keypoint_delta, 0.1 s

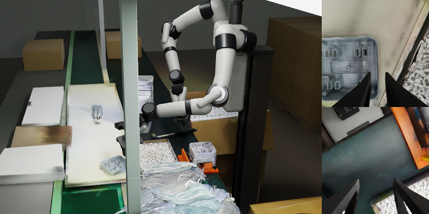R 119 836 1778, 23 97 -11, -30 -4 -95, 44. L -152 858 1563, -23 92 33, 83 1 56, 19. Camera 944, 0 38 93, 100 0 0

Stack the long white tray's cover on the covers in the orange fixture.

R496502511498500513501502502 L500510503500498503494498496
